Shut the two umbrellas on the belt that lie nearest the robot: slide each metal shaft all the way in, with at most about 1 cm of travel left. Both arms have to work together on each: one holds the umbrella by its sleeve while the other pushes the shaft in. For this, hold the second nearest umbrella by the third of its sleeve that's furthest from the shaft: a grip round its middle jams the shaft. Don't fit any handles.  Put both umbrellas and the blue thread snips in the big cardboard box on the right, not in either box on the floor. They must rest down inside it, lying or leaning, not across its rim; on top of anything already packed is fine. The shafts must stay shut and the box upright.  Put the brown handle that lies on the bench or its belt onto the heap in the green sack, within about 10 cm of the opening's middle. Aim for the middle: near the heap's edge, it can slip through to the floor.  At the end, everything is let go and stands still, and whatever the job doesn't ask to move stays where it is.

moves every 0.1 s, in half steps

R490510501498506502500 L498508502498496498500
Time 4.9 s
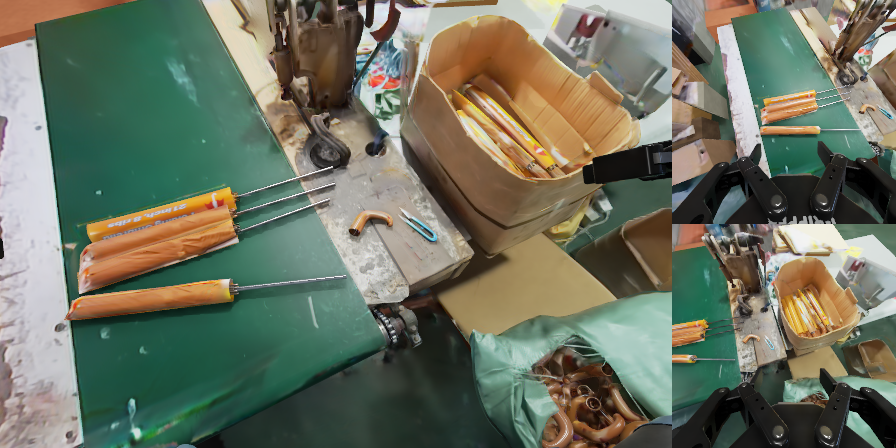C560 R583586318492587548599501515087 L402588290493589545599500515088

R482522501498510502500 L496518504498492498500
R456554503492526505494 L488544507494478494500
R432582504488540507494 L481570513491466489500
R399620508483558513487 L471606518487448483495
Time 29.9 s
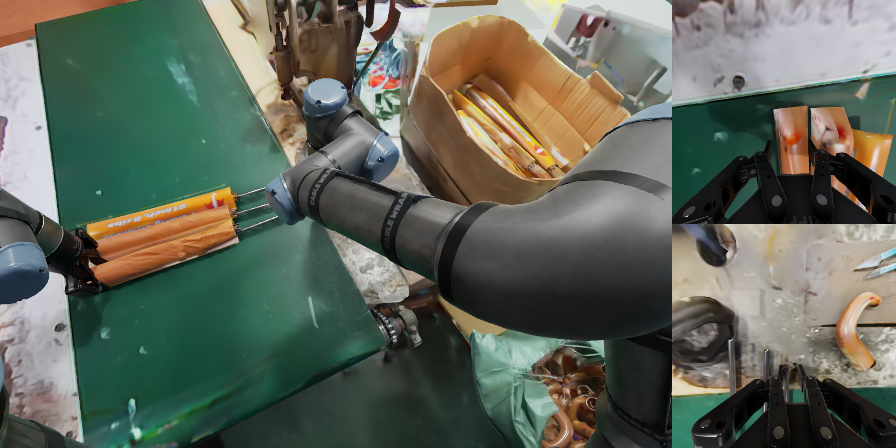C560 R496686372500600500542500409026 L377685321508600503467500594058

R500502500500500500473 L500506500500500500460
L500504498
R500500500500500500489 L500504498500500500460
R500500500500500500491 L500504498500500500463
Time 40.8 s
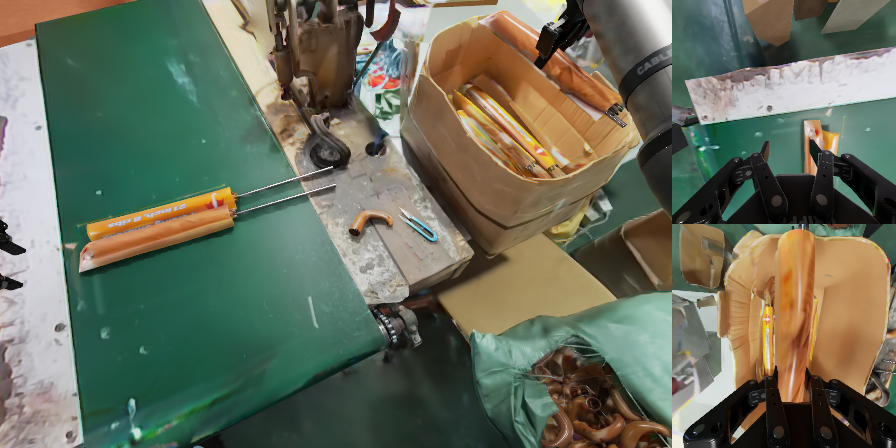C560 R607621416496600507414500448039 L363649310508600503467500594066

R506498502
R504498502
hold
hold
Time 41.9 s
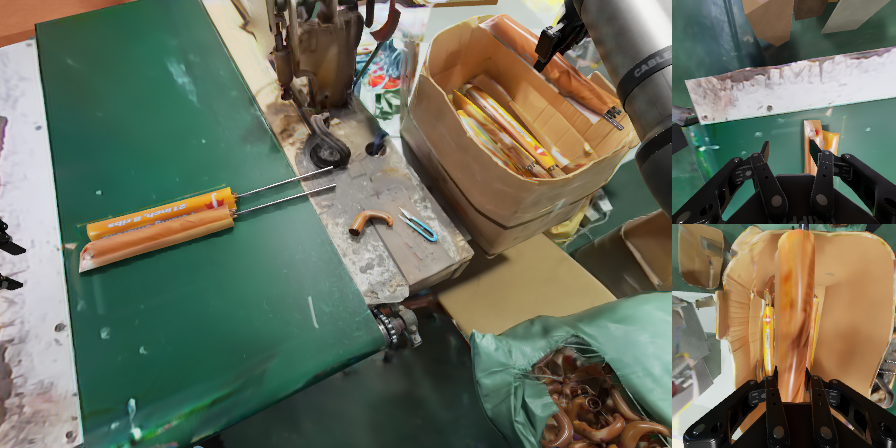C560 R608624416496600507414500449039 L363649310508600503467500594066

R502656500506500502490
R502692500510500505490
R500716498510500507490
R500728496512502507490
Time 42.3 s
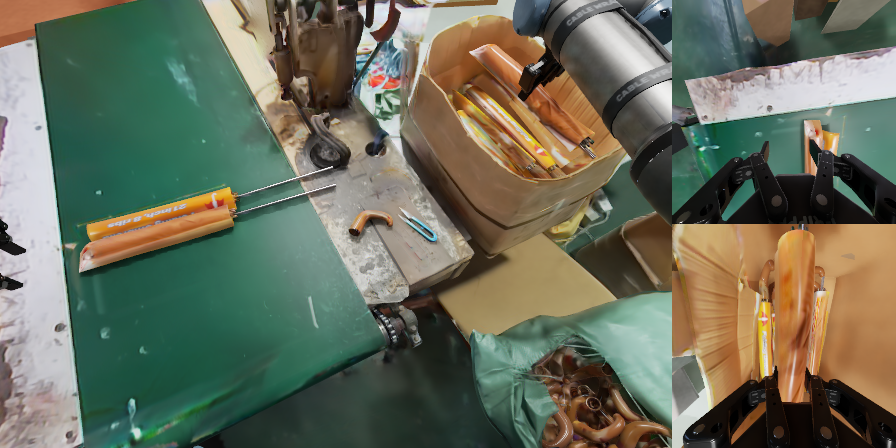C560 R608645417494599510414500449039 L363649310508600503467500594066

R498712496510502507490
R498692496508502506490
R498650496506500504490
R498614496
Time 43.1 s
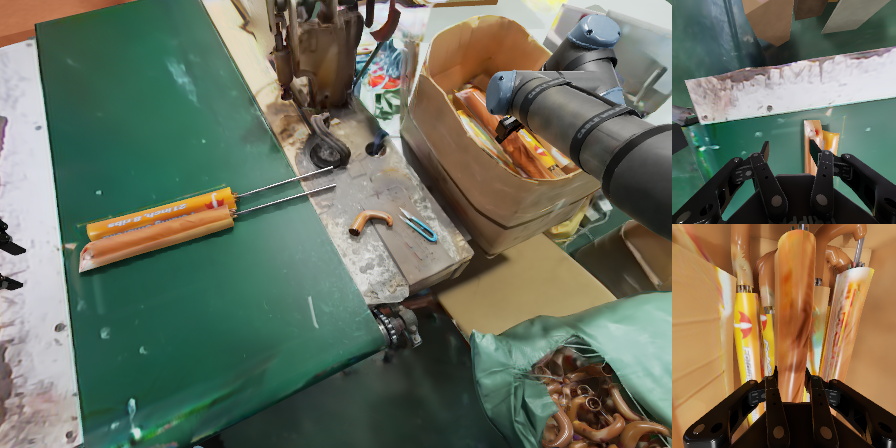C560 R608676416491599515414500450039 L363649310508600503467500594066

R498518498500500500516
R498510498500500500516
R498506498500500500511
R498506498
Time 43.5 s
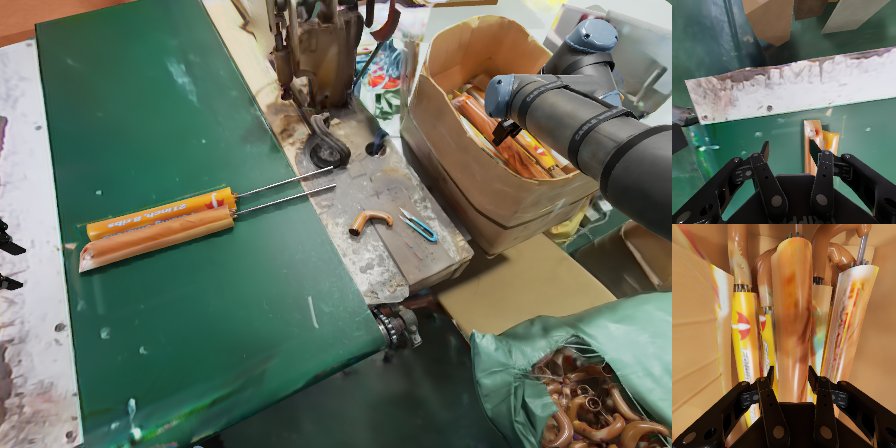C560 R608678416491599515414500450054 L363649310508600503467500594066

R500504498
hold
hold
hold
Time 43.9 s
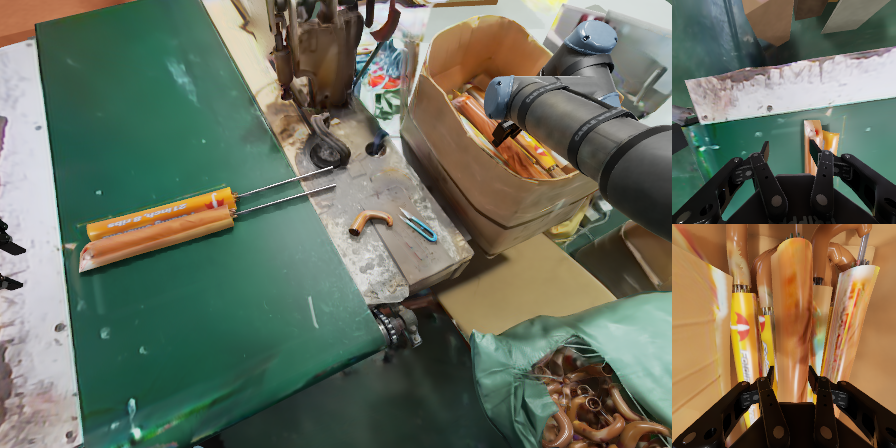C560 R608678416491599515414500450054 L363649310508600503467500594066

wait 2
R500486500
R500472500
R500432500
R500392504
R500344504
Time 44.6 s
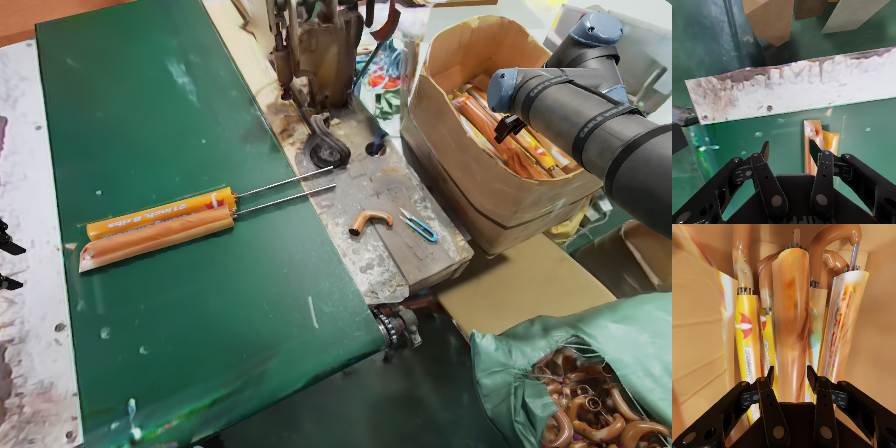C560 R608673416491599514414500450054 L363649310508600503467500594066

R500308502
R498280500
R496264498
R479270479
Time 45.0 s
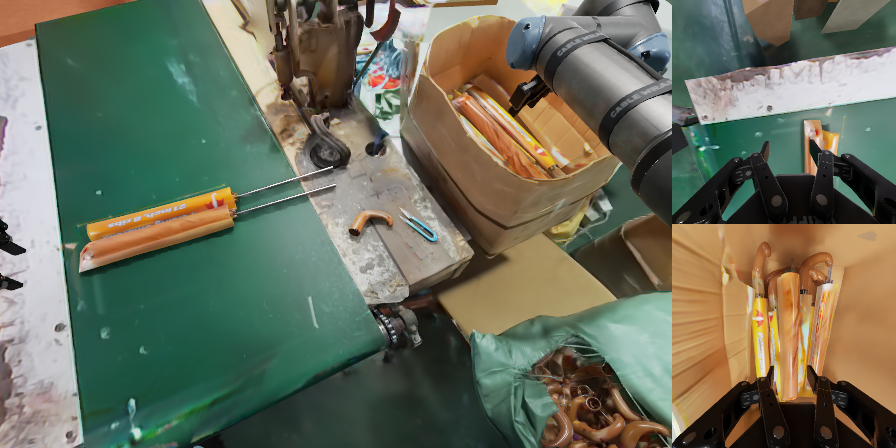C560 R608649416491599514414500450054 L363649310508600503467500594066

R464282462
R429322423498492498500
R401360393494486494500
R372406364492480494500
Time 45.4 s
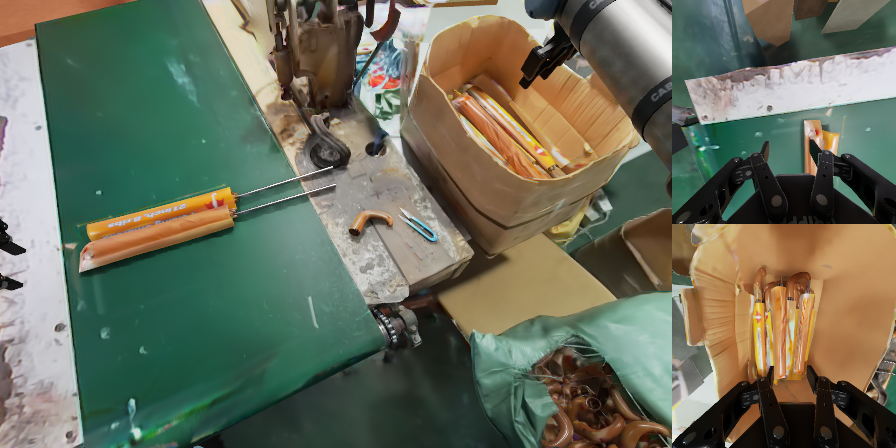C560 R603628411492599514414500448054 L363649310508600503467500594066

R356444345489478491500
R344470332489478491500
R339484325489478491500
R337492321489478491495
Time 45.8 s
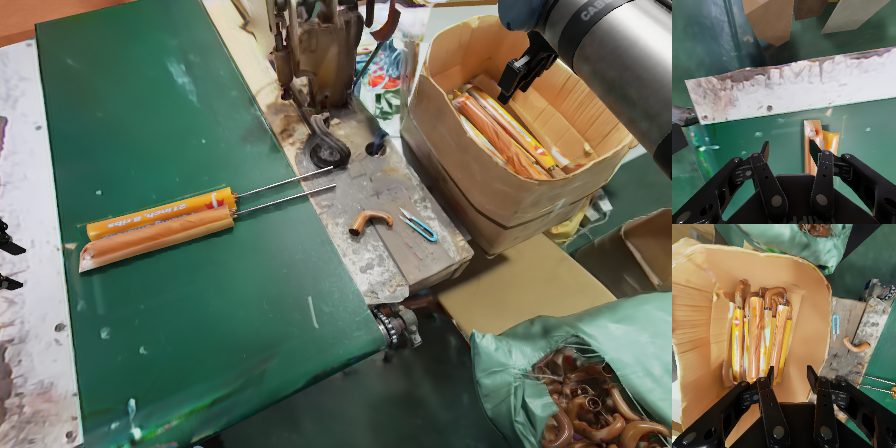C560 R582622390495600508420500440054 L363649310508600503467500594066

R337496321489478491495
R341514324489476489494
R345532328489476489490
R367576351491480491500
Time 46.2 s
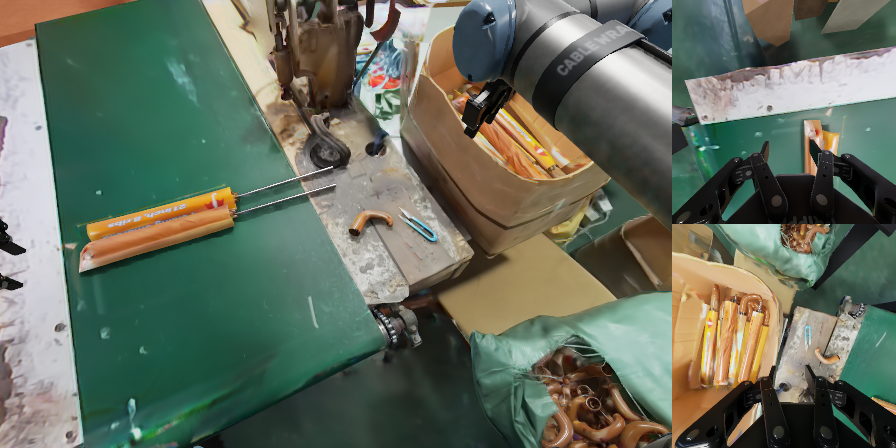C560 R563623369498600502427500432049 L363649310508600503467500594066

R388616375492484494500
R421660413496490496500
R450692443498494498500
R472714466
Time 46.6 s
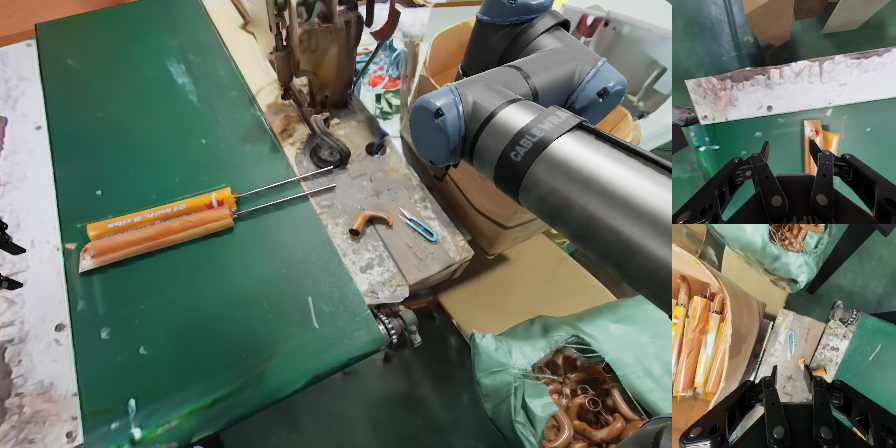C560 R552641357500600500430500428044 L363649310508600503467500594066

R485728481
R495718488
R499702492
R500660494
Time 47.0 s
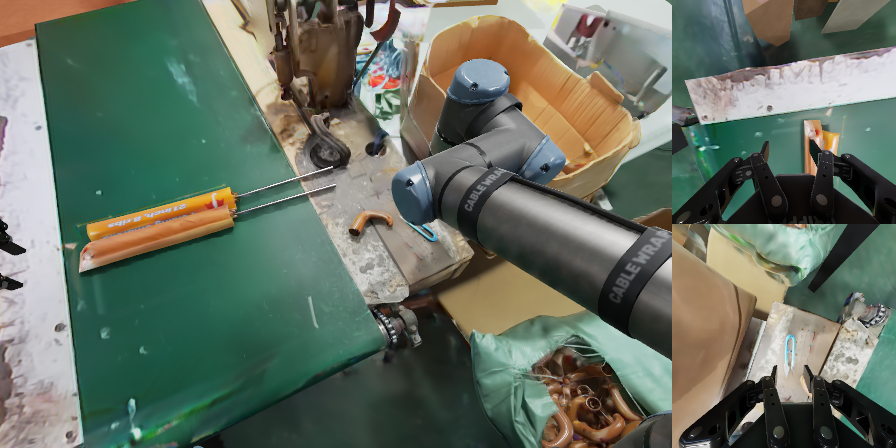C560 R550667355500600500431500428044 L363649310508600503467500594066

R500622496
R500578498
R500546500
R500524500
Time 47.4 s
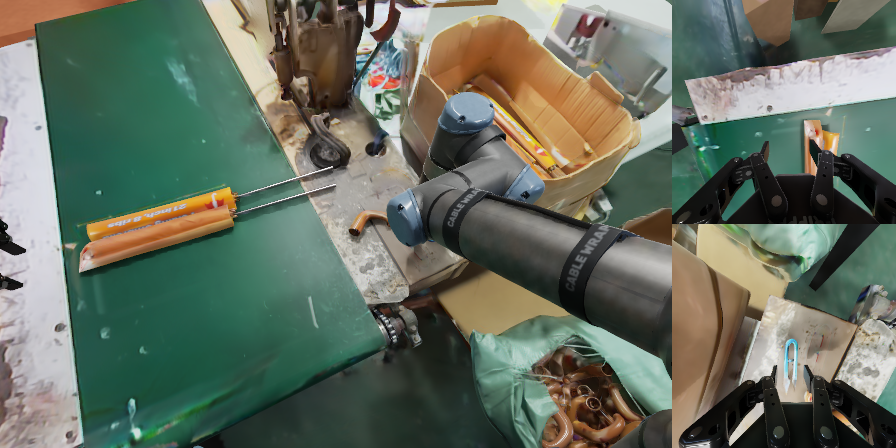C560 R550679355500600500431500428044 L363649310508600503467500594066

R500510500
hold
hold
R500496500
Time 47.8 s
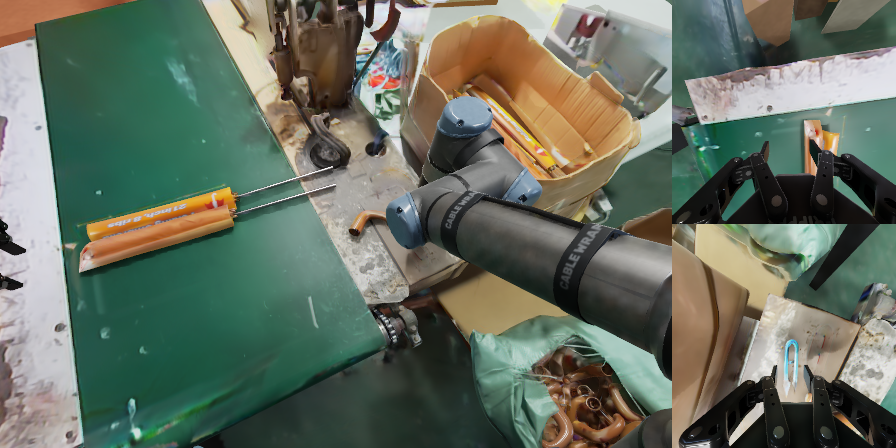C560 R550680355500600500431500428044 L363649310508600503467500594066

R500496500
R500496500
R500496500
R500496500
R500496502
hold
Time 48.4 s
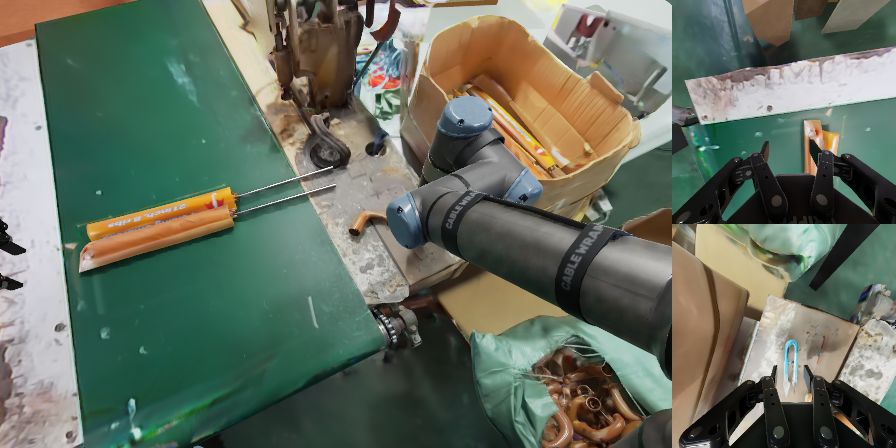C560 R550680355500600500431500428044 L363649310508600503467500594066

hold
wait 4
R500508498
R498514498
R498524498
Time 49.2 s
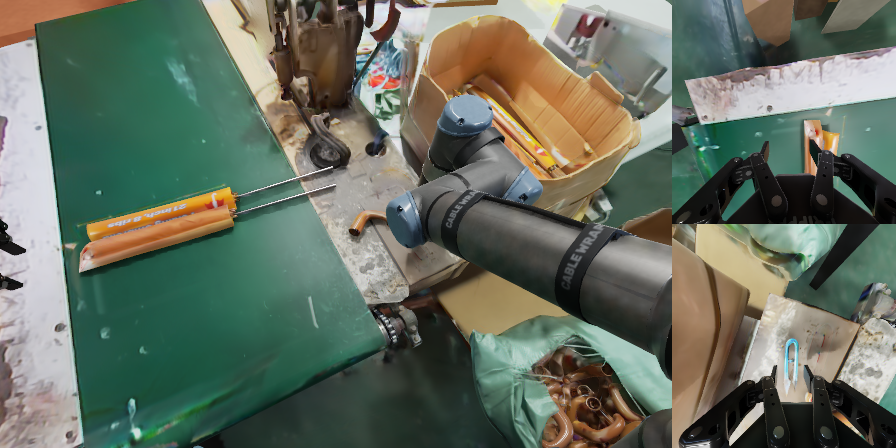C560 R550680355500600500431500428044 L363649310508600503467500594066

R498532496
R498536496
R498536496
R498528496
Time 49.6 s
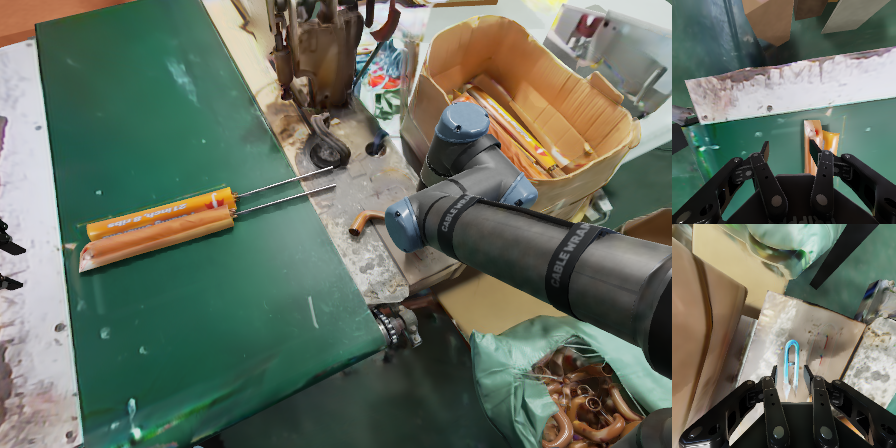C560 R550683355500600500431500428044 L363649310508600503467500594066

R498522496
R498516498
R498512498
R500510498500500500460
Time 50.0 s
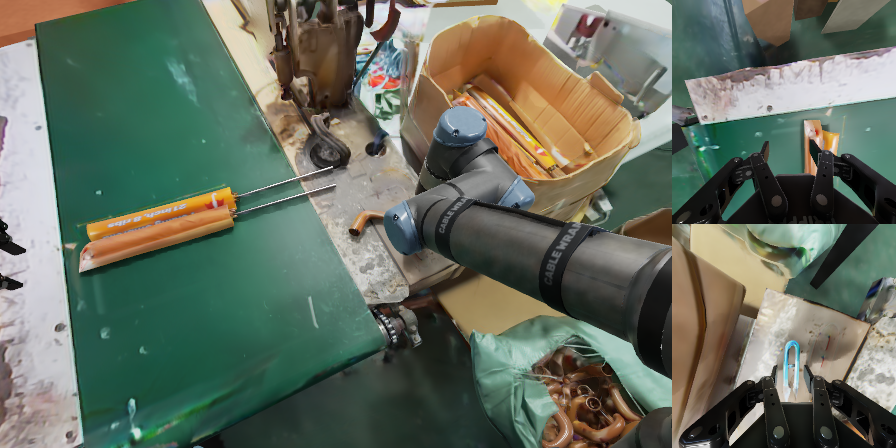C560 R550685355500600500431500428044 L363649310508600503467500594066

R500508498500500500460
R500506496500500500460
R500506496
R500504496498500500471
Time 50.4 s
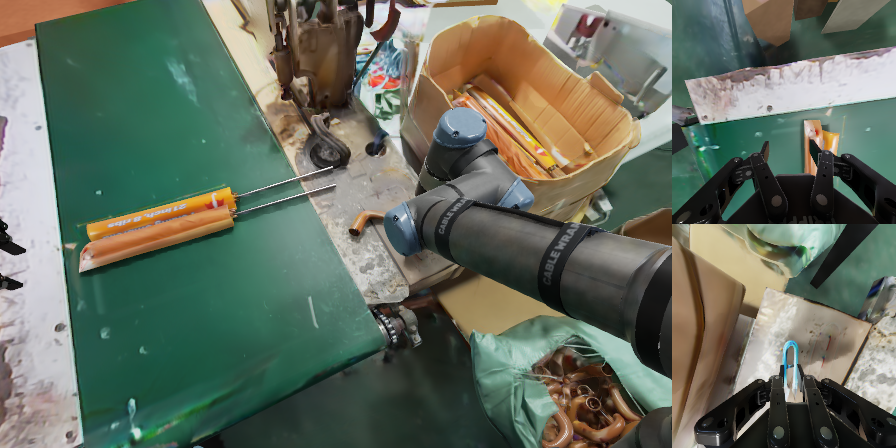C560 R550685355500600501431500428023 L363649310508600503467500594066

R500504496498500500477
R500504496498500500477
R500504496498500500477
R500504496
R500504496
R500490496
R500476496
R500434496
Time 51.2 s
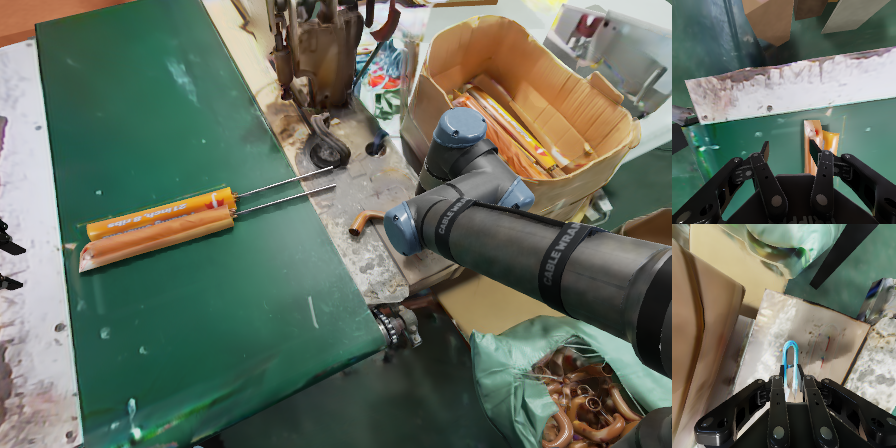C560 R550685355500600500431500428023 L363649310508600503467500594066

R500392500
R498342500500496500490
R500304500500492500490
R500278500500488500490
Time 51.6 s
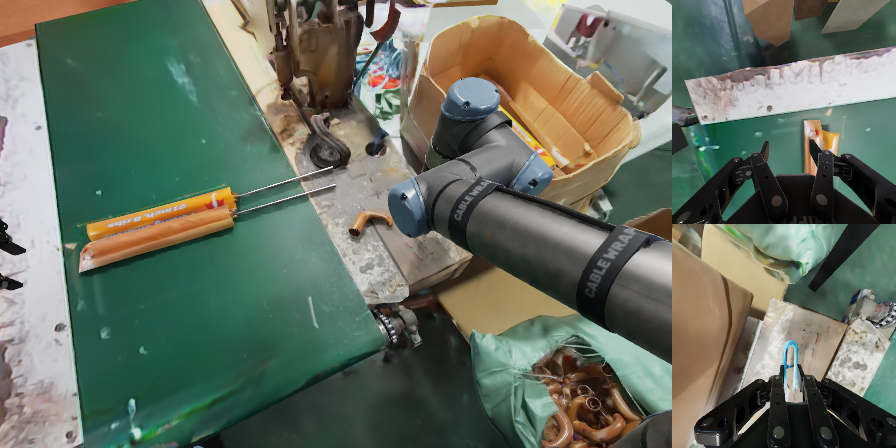C560 R550672355500600500431500427023 L363649310508600503467500594066

R500262498500486500490
R513260511500484500490
R527260522500482500490
R561292556500484500490
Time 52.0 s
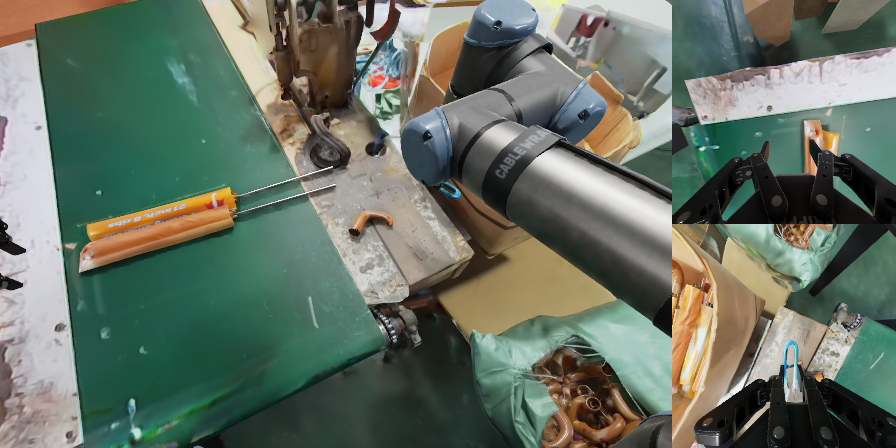C560 R551640357500600500437500423022 L363649310508600503467500594066

R589324584500486500490
R623376616500490500490
R645422640500492500490
R662458657
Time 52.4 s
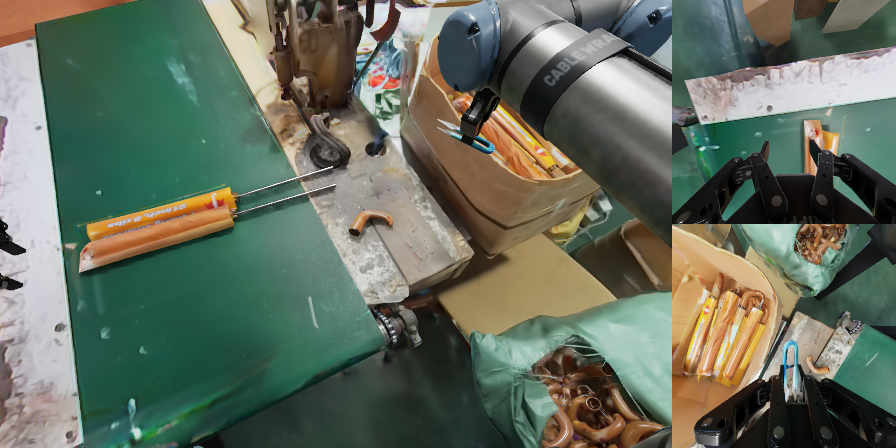C560 R561624367500600500440500420023 L363649310508600503467500594066

R672480667
R674502669500496500490
R674518667
R651560644
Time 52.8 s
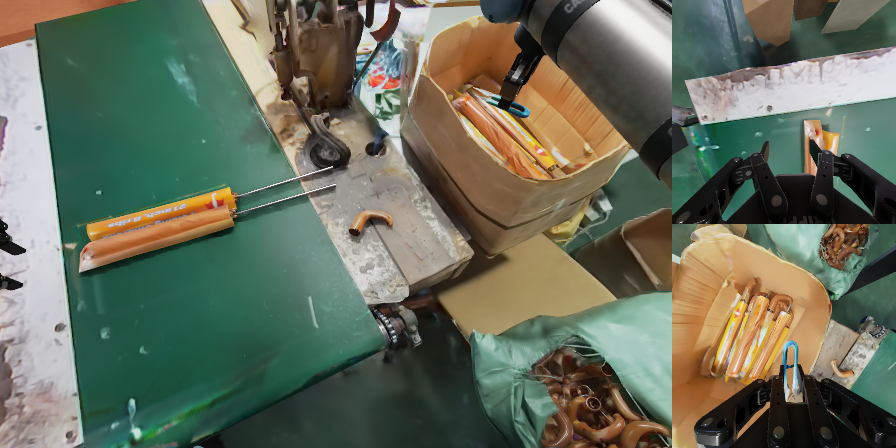C560 R583622390500600500442500419023 L363649310508600503467500594066

R627598620500496500490
R589650582
R557688554
R532714530
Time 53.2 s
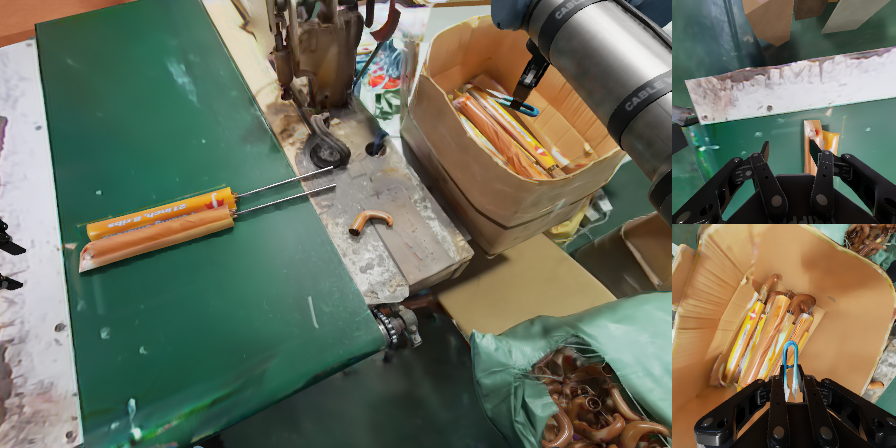C560 R596638402500600500443500418023 L363649310508600503467500594066

R517730513
R510710503
R504688498
R502646496
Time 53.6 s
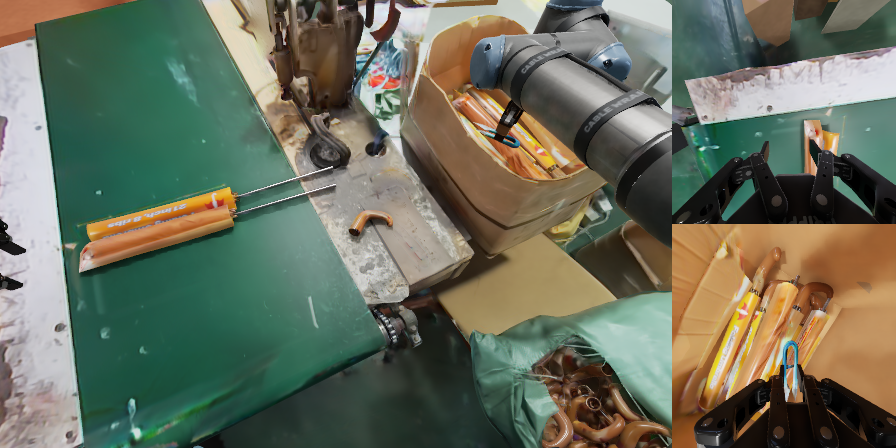C560 R597663403500600500443500418023 L363649310508600503467500594066

R502612496
R502582498
R502564498
R502544498500500500516
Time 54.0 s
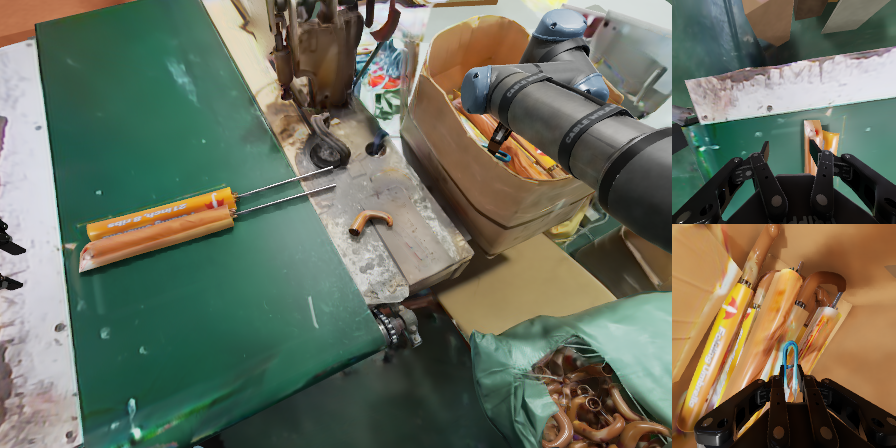C560 R597674403500600500443500418023 L363649310508600503467500594066

R500530498500500500516
R500518498500500500516
R500512498498500500516
R500508498498500500509
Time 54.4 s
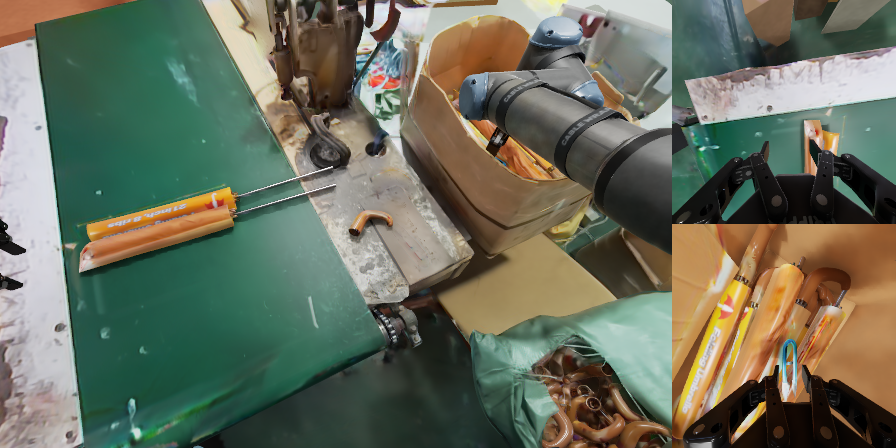C560 R597676403500600500443500418039 L363649310508600503467500594066

R500506498
hold
hold
hold
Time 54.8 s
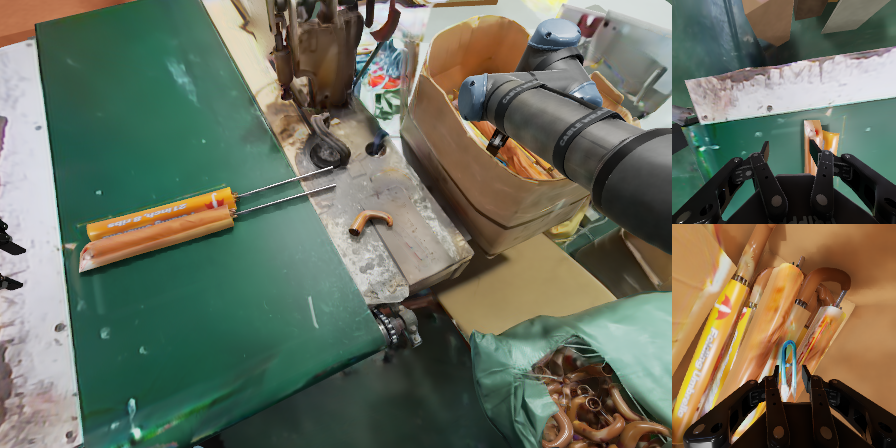C560 R597677402500600499443500418038 L363649310508600503467500594066

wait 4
R500484500
R500470500
R500430500
R500394500
R500346500
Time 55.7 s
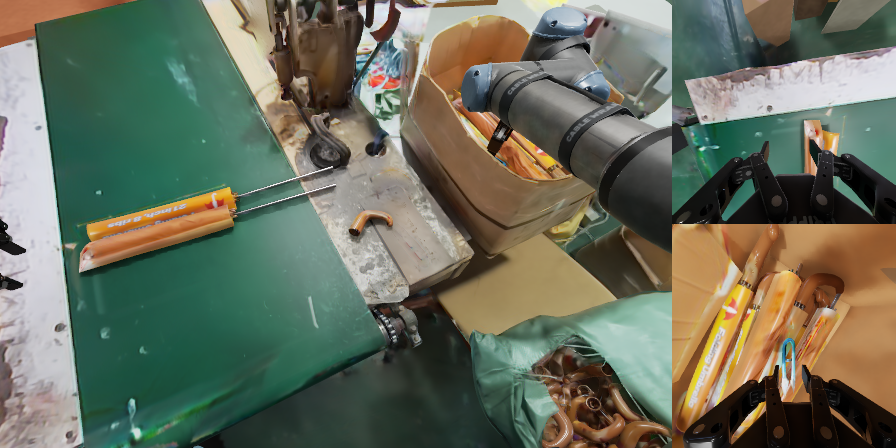C560 R597671402500600499443499418038 L363649310508600503467500594066

R500310500
R498282498
R494266496
R469278480502508500500
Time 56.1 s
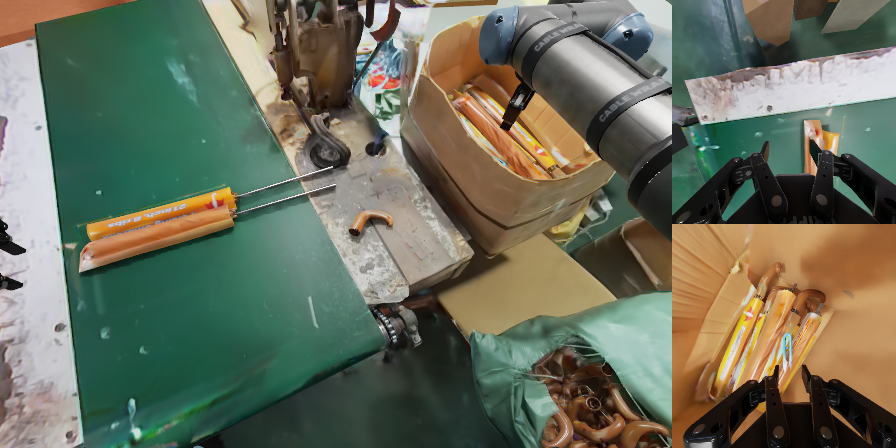C560 R597646403500600499443499418038 L363649310508600503467500594066

R444294466502516500500
R396338441502542500506
R359378421500564500506
R326422405500578500511
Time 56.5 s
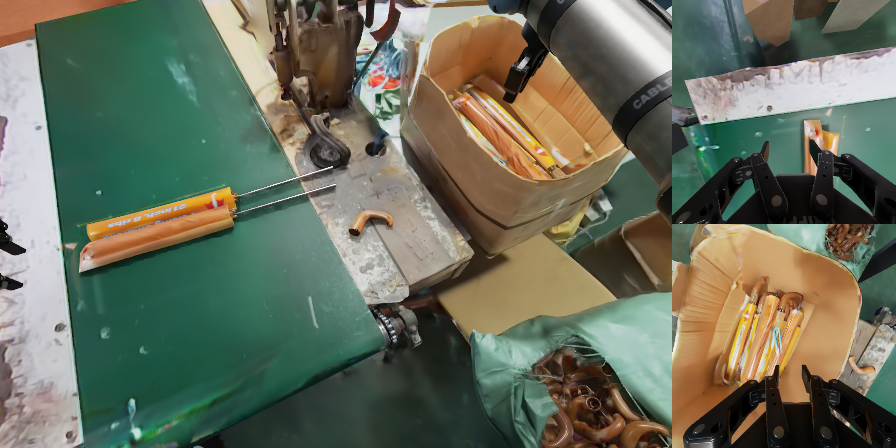C560 R586625397500600500432500427041 L363649310508600503467500594066

R306456392500586500511
R295482385500590500510
R289496382500592500509
R293524385500596500509
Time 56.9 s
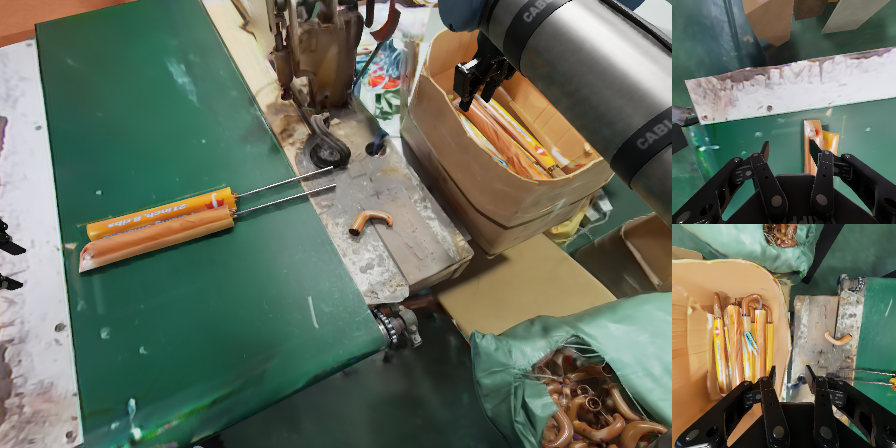C560 R562622384500600500410500457051 L363649310508600503467500594066

R295546387500598500508
R310586394500600500500
R324618401500600500500
R345652412500598500500
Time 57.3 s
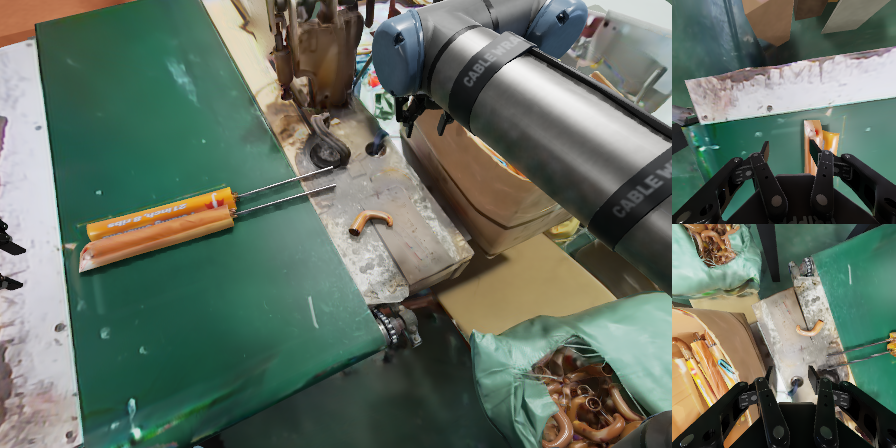C560 R539631372500600500400500497058 L363649310508600503467500594066

R363676421500596500500
R376694428500596500500
R386706433500596500500
R405700444500580500500
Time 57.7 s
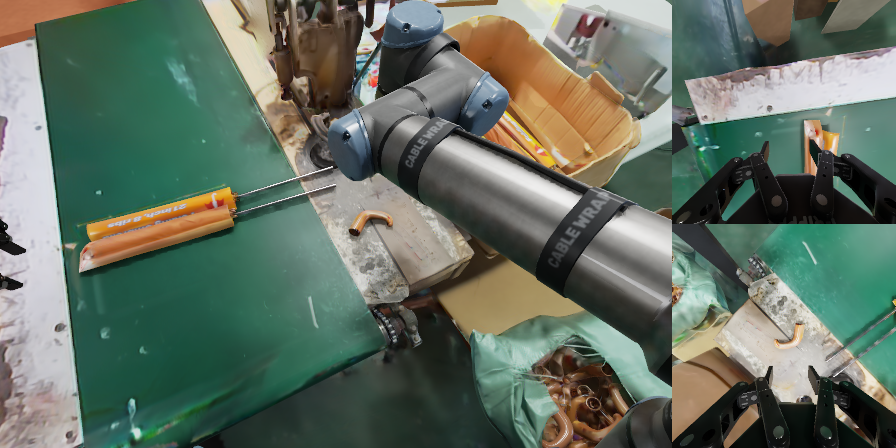C560 R525649364500600500405500532058 L363649310508600503467500594066

R423690453500562500500
R450652467500540500500
R469620478500524500500
R485580487500512500500
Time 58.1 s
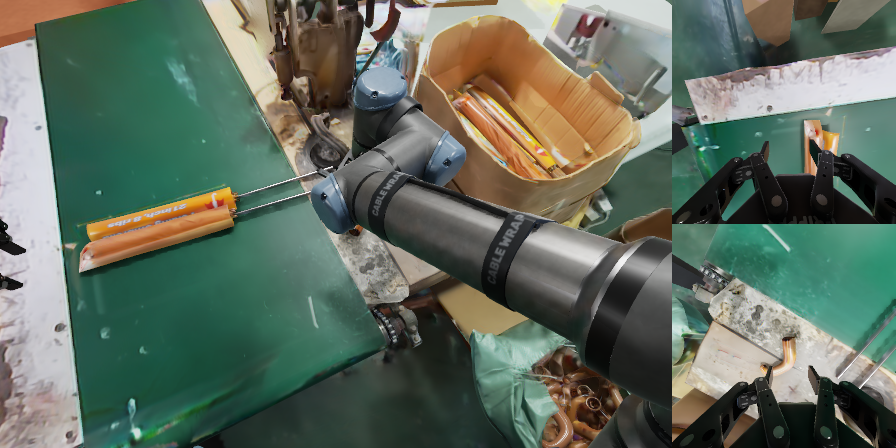C560 R516672359500600500416500554058 L363649310508600503467500594066

R493548492500506500500
R496528496
R498514496
R498508498
